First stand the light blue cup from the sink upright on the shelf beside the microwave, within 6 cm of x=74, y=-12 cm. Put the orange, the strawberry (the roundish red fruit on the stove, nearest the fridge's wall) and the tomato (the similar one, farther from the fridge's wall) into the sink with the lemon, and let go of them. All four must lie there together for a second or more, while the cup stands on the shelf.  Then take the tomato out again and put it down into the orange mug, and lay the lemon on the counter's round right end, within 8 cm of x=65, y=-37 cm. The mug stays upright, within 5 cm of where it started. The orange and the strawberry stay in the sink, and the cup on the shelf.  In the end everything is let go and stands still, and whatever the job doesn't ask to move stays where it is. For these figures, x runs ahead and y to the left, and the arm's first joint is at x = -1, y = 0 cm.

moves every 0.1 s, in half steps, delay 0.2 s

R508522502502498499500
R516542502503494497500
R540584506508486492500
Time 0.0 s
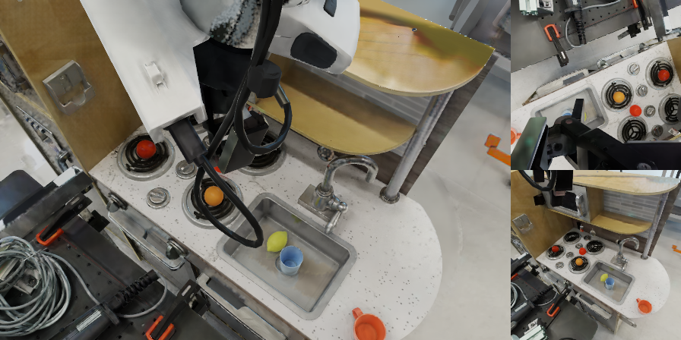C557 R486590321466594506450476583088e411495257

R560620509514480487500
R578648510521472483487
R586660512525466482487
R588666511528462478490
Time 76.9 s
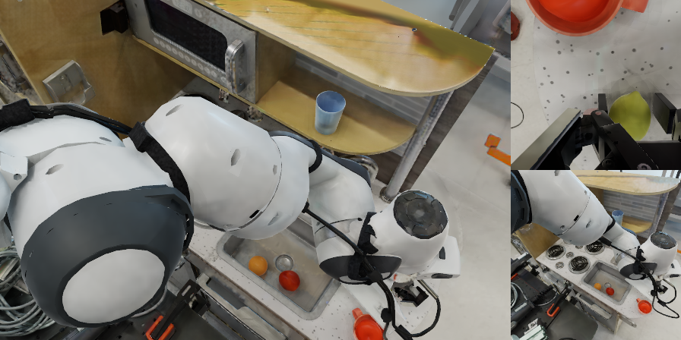C557 R569709320512599505437504578049e468576295

R474372481
R462378478
R456404478501496504539
R454426480501494504539
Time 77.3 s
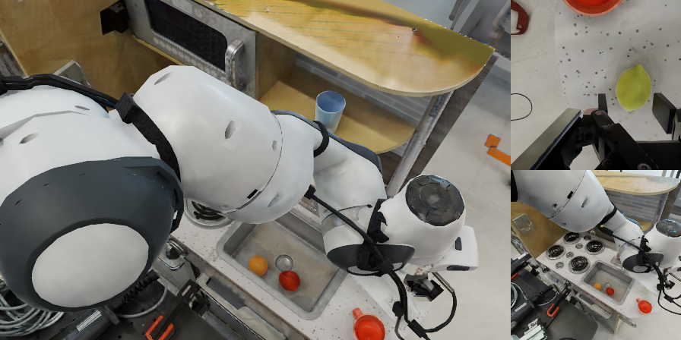C557 R571695318514599505439505579049e467567295

R458452485501494504536
R465468491501494502527
R472478495501494502518
R479482501502494501509
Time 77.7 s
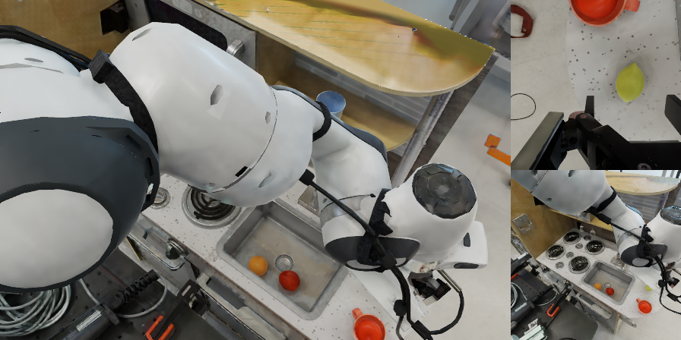C557 R568688316513599505439504579078e465558295

R483482502502494501500
R486480505502494501500
R488480505
R493484504
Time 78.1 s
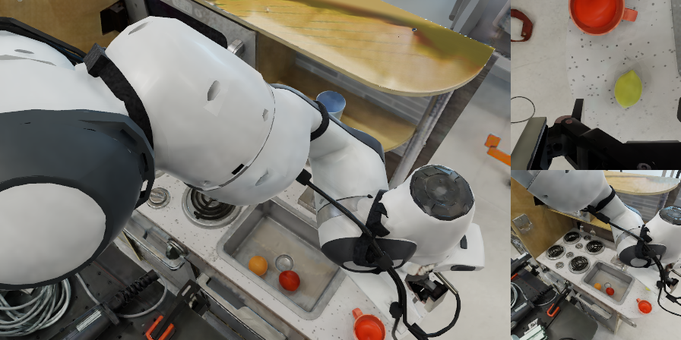C557 R566688315512599504438504579088e464556295

R495492503
hold
R501504502
R503506503
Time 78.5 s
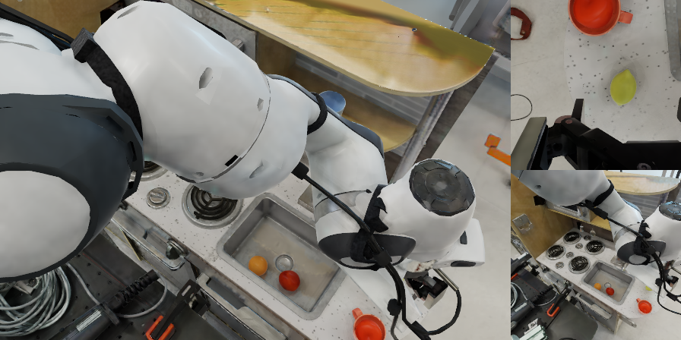C557 R565685315511599505437503578088e464553295

R505504503
R508504502
R508504502
R508504500
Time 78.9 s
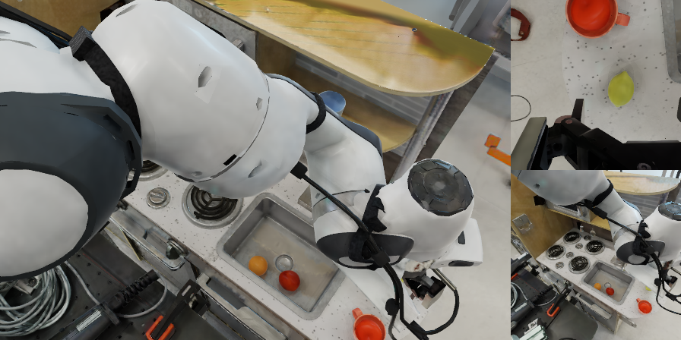C557 R564685315511599505437503578088e463553295

R506504500
R506504502
R506504502
R503504503
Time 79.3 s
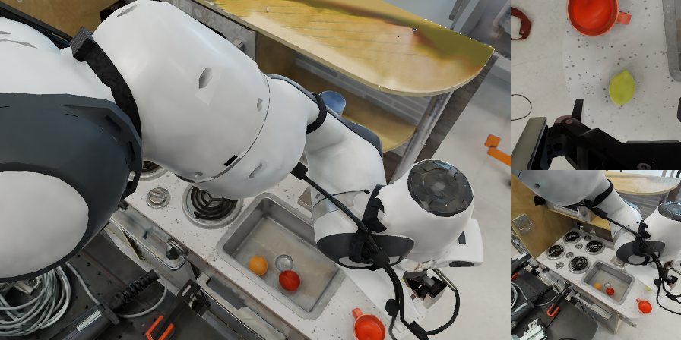C557 R565685315512599505437503578088e464553295

R503504503
R504504501
R504502501
R506502502
R506500502
R504500501
hold
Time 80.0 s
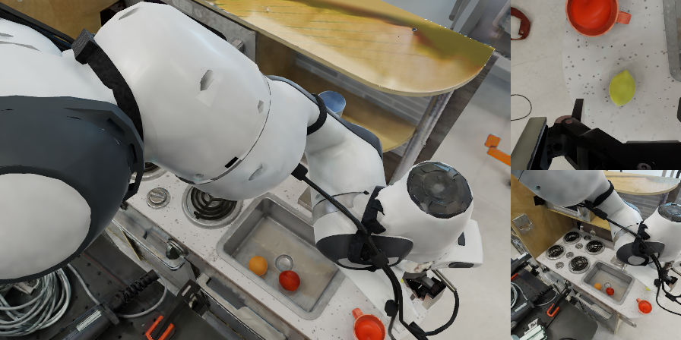C557 R565686316512599506437503578088e464553295

hold
hold
hold
hold
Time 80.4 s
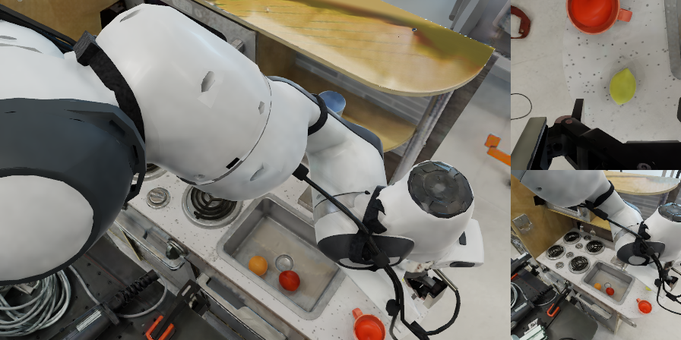C557 R565686316512599506437503578088e464554295

hold
hold
hold
hold
